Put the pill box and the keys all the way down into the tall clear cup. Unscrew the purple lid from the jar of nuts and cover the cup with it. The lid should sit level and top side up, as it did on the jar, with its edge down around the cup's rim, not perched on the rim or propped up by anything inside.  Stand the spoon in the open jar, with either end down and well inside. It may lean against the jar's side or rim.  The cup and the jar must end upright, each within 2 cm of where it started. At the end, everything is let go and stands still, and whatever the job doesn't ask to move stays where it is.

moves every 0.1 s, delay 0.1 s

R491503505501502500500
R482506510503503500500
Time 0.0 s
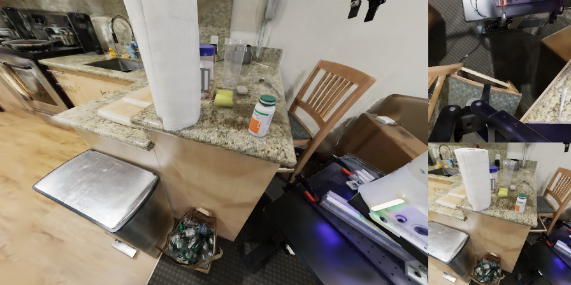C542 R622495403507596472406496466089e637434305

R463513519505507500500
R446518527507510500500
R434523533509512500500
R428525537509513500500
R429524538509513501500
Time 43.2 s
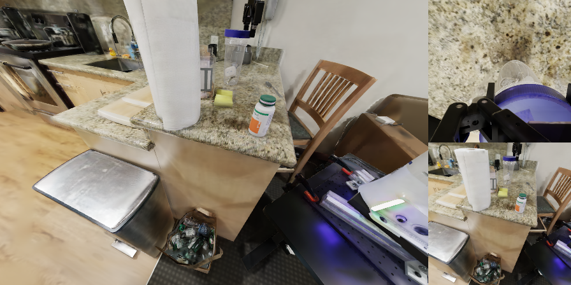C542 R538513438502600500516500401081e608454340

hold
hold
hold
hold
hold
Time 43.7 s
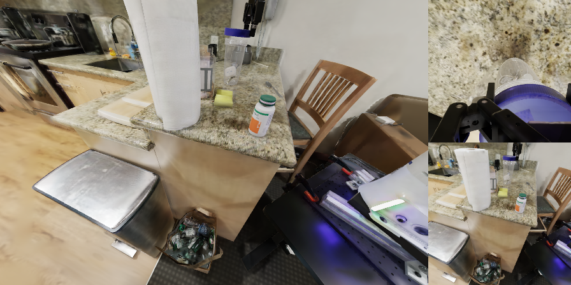C542 R538513437500600500515500401081e608453340

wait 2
R499502501
R498503501
R498506501
R499509501
R499509501
R499510501
R499510501
R500509501
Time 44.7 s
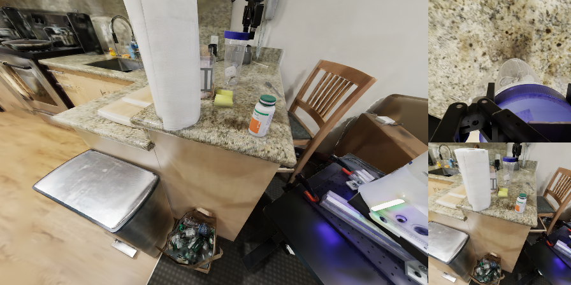C542 R537516437500600500515500401081e608453340

R500510501
R500510501
R500508500
R500507500
R500506500
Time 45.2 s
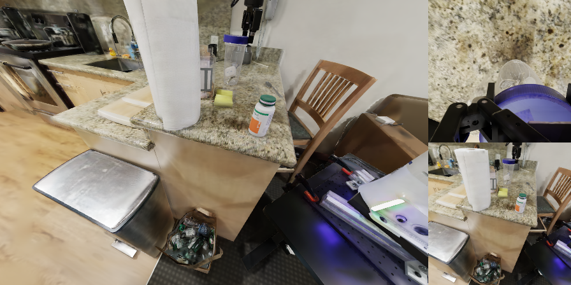C542 R537519438500600500515500401081e608453340

R500504500
R500502500
hold
hold
hold
R501500500500500500514
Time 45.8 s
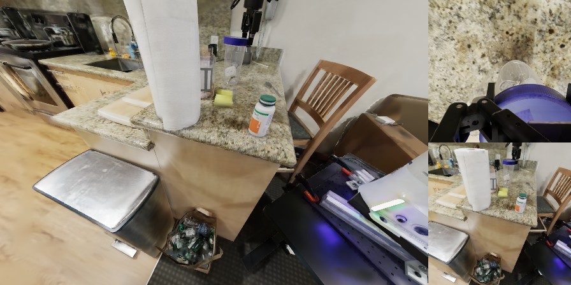C542 R537520438500600500515500401081e608453340

R501500500500500500508
R500500500500500500508
hold
hold
hold
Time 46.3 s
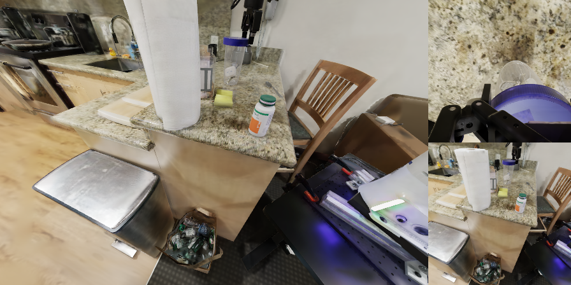C542 R537520438500600500515500401089e609452339

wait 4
R507495501
R514490502
R527483496502494500460
R537479489503487500460
R540498474507474499460
R533507472507475499461
R532529459510467498470
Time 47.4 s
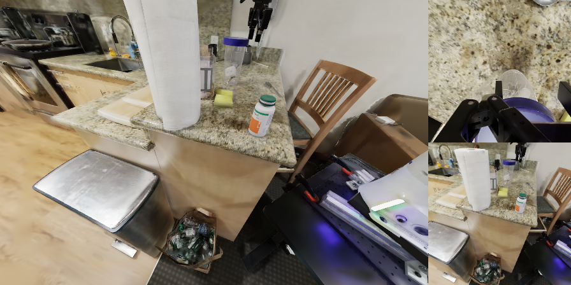C542 R546516436499600505530505405056e615446332

R525528464508473498480
R533534462512464496490
R541536463515457494500
R549538463519449491500
R554539460520445488500
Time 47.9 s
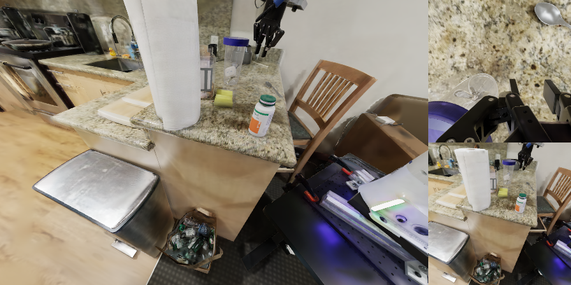C542 R555529425496598518569516429035e624437316

R554537459521445485500
R553535460521445483500
R548530465520450483500
R543525469518455483500
R533517478515465486500
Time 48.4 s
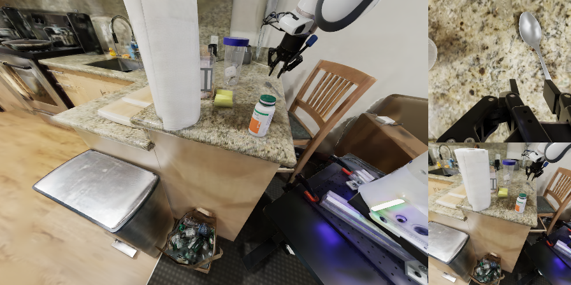C542 R573545411495592539599510488035e632433299

R524510485512472489500
R514501494508482492500
R508496501505489495500
R503492507503494497500
R501491509503496498500
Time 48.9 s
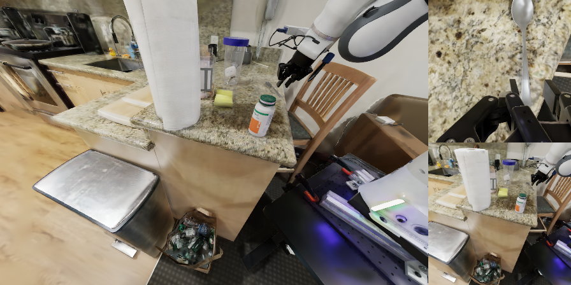C542 R579550404494589545599502510035e635433293

R500492510502497498500
R500493510502497498500
R500493509502498498500
R499494509
R499496507
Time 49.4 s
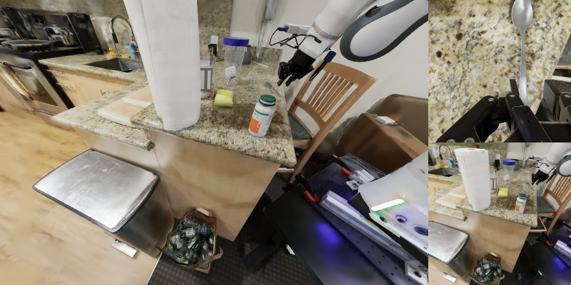C542 R579548406494588547599500513035e635433293

R499499504
R499501502
R499503501
R500503500
R500503500
R500503500
R500502500
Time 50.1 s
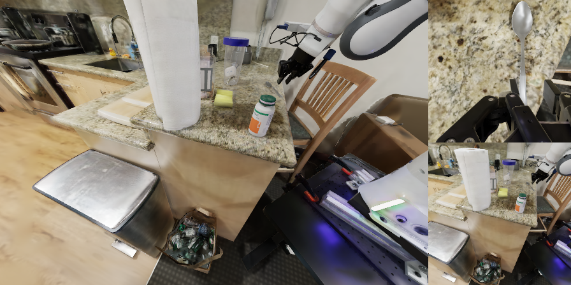C542 R579547407494588547599500513035e635433293

hold
hold
hold
hold
hold
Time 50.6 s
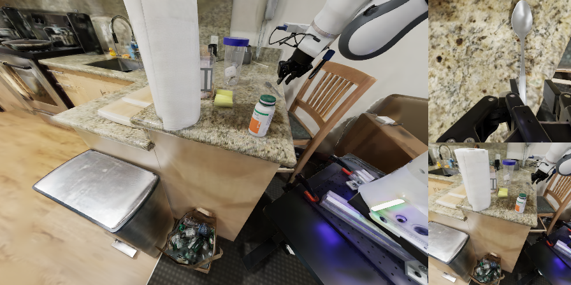C542 R579548407495588547599499513035e635433294

R499511500
R498522502
R498529503
R495532505
R493527505500499503500
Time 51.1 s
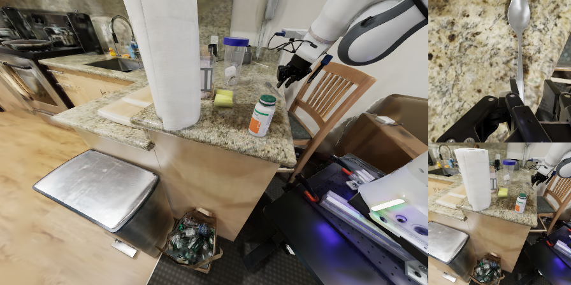C542 R580554407497588547599497512035e633433297

R492521505500499504500
R491514504500499504500
R491510502500499503500
R491506501501499503500
R492504500501499503500
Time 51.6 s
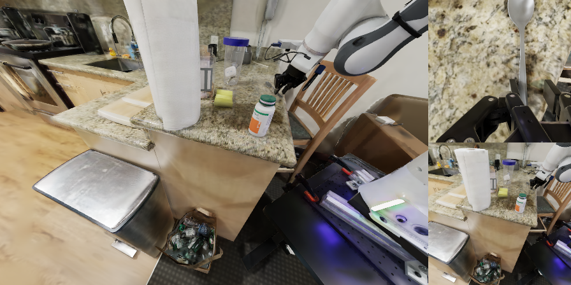C542 R580559409497588547599497512035e631434304

R493504498500499503464
R493504498500499503464
R493504497500499503468
R494504497500499503478
R496504497499499502488
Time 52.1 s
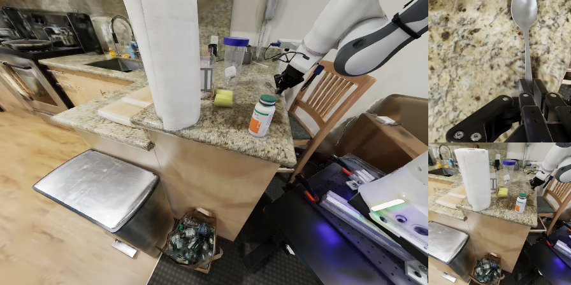C542 R579559409496588547599498512010e630434305

R498504497499499502490
R498504497499499501490
R499504496499499501490
R500504496
R500504496
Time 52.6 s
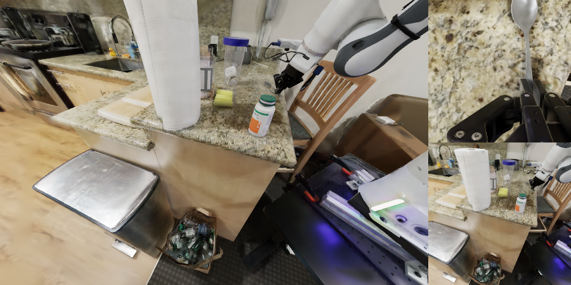C542 R578559410494588548599500512010e630434305

R501505496
R501505496
R500492495
R499480495
R484462488497505505490
R471445481496509510490
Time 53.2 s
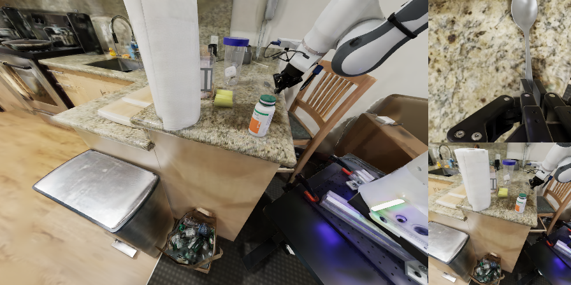C542 R576558409492589546599503511010e631434303

R455432473494514516490
R445426467493517520490
R440426464491519522490
R438429463489521523490
R437431463486522524490
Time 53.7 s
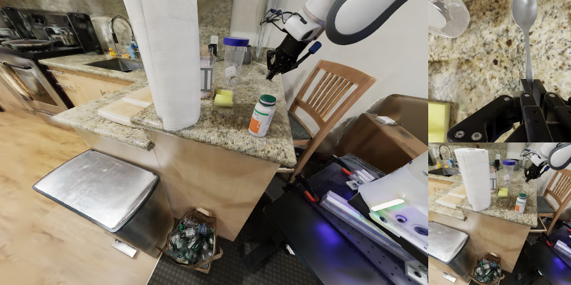C542 R555538401479589541595528489010e634433293

R436432463485522524490
R434433463483522524490
R433433462482521523490
R431433462481521523490
R430433463480520522490
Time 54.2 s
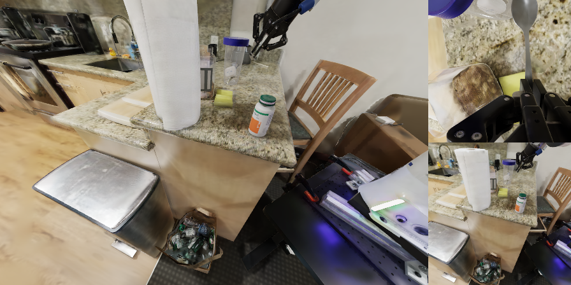C542 R528515389461586533573551454010e636433290

R427434472481518520490
R424437482482515517490
R421442498484512514490
R417446511485510512490
R419452520479514517490
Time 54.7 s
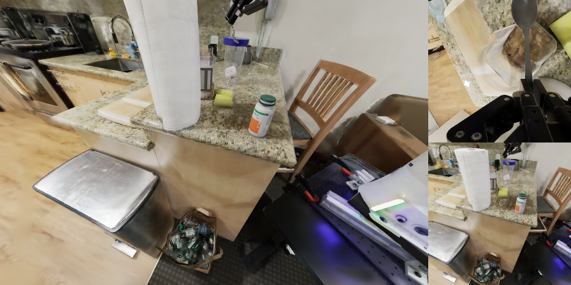C542 R502495386448581528549555432010e629434296

R423456526472519523490
R438465523464523527490
R451470519460525530490
R462478516457526530490
R468482513455526531490
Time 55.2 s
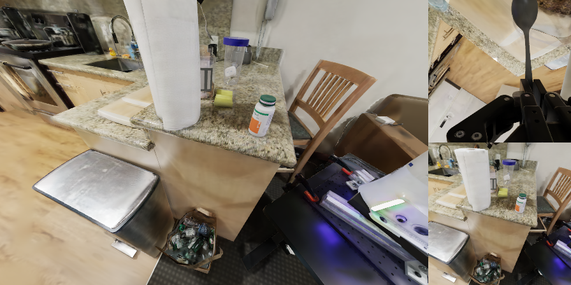C542 R484489396428569512507525403010e618437309

R476505507466518523490
R482527503478511516490
R488542498490504509490
R491551494497501505490
R494547491501499503490
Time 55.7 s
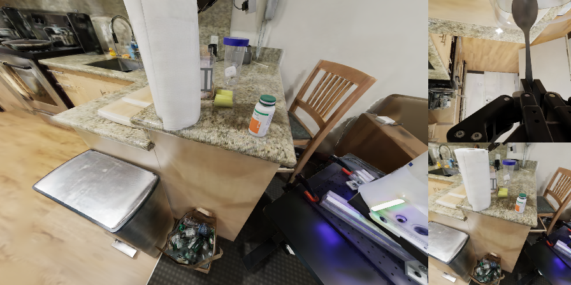C542 R479504400420559507490498401010e613440316

R496540490502498502490
R496526490503497502490
R497515491503497502490
R496501491503497502490
R496491491503497503490
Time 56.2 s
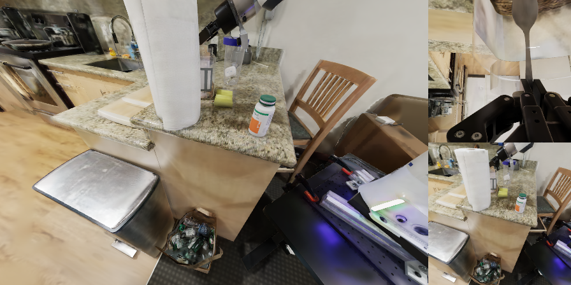C542 R479520399420559507489497401010e609443321

R497490491503497502490
R497490491503497502490
R497490491503497502490
R497490491503497502490
R498490492502498501490
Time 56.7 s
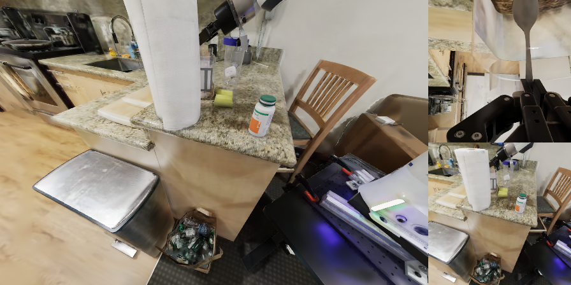C542 R478520399419558507490499400010e609443321

R499490494
R501491496
R502491497
R502494497
R502498497
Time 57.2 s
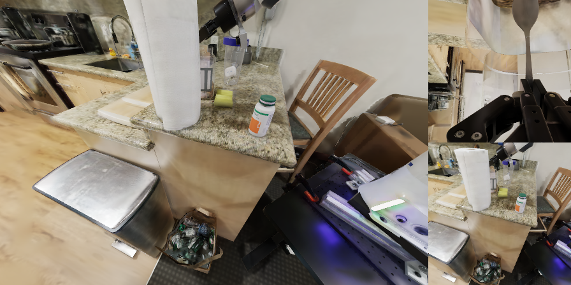C542 R478518398419558507491500400010e609442320

R502501497
R501502498
R500502500
hold
hold
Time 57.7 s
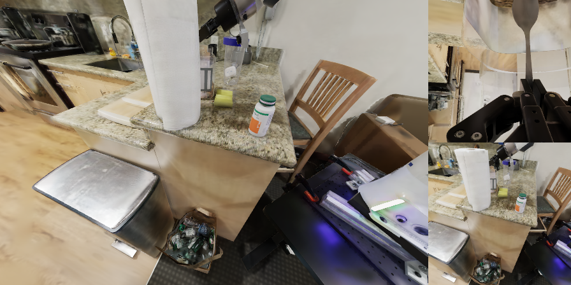C542 R478518397419558507492500400010e610442319

hold
hold
hold
hold
hold
R499500500500499500518
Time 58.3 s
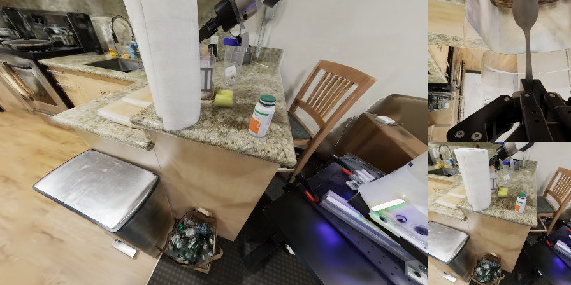C542 R479518397419558507491500400010e610442319

R499500500500499500518
R499500500500499500517
R499500500500499500508
hold
hold
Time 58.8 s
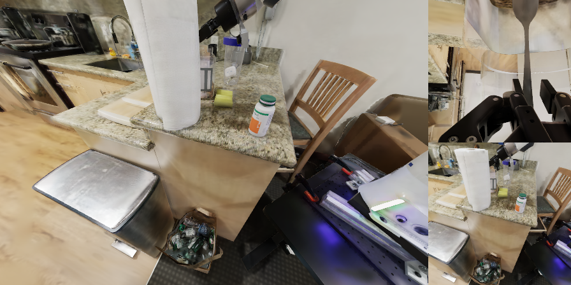C542 R478518397419558507491500400028e610442319

hold
hold
hold
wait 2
R499489501
R500478501
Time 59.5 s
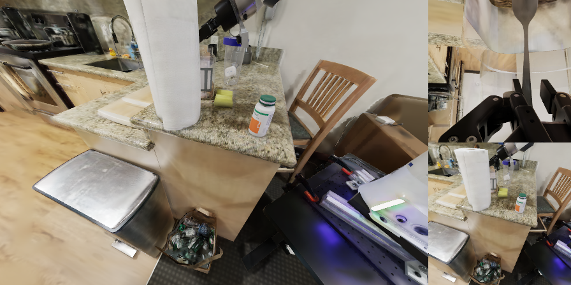C542 R478518397419558506492500400028e610441319

R502459501
R506445499
R513442497
R518445495
R520459494500501501540
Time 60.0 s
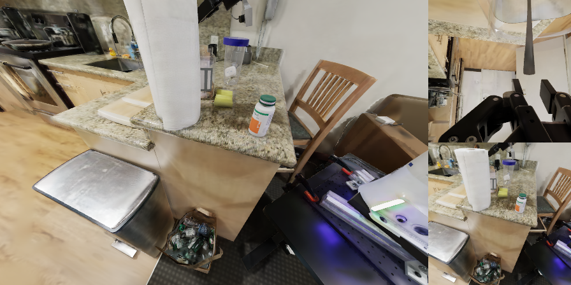C542 R479500398419558506493500400028e613439316

R520471494499501500540
R516487494499501499540
R513499495499501498540
R510505495499501499539
R508506496499500499530
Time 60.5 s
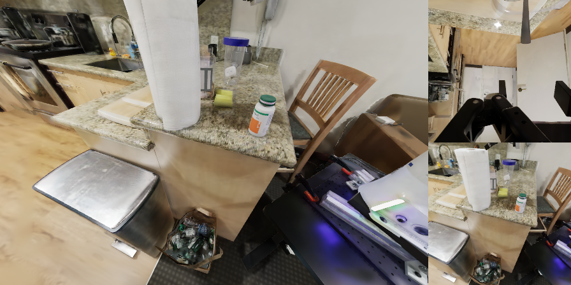C542 R483492397418557507492500400068e617437312

R507505496499500499521
R507503496500500499511
R506502497
R505501497
R503500497
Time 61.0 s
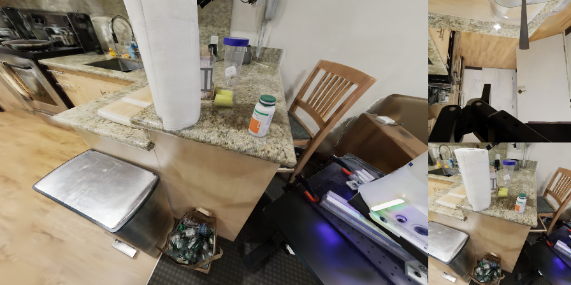C542 R484493397419558507492500400089e618437311

R501499498
hold
hold
R498501500
R498501501
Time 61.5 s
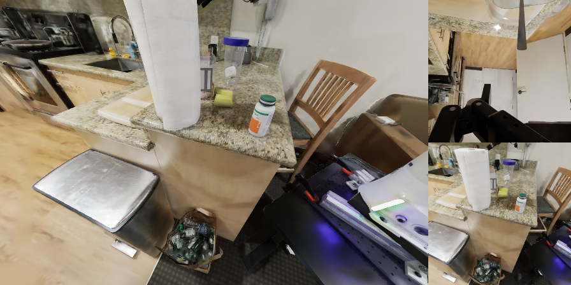C542 R485493396419558507492500400089e618437310

R498501501
R498500502
R499500502
R499500502
R498500501
R498500501
R498500501
R498500501
R498500501
R498500501
R498500501
R498500502
R499500502
R499500502
R499499502
R499499502
R499499501
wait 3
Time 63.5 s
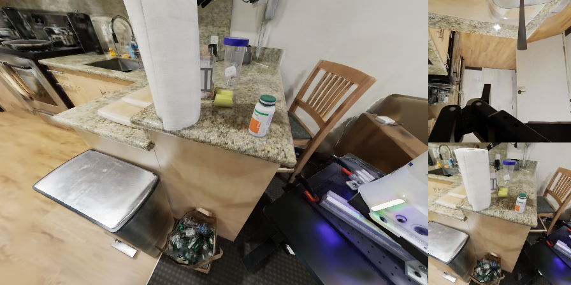C542 R484493396419558506492500400089e618437310

hold
hold
hold
hold
hold
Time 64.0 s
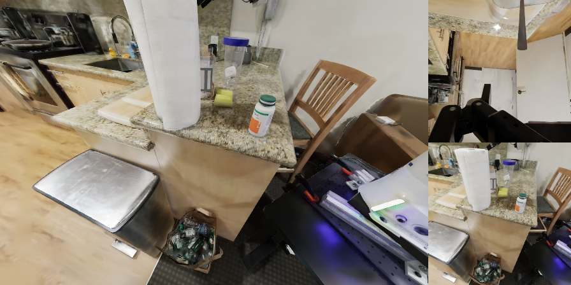C542 R484493396419558506492500400089e618437310

done
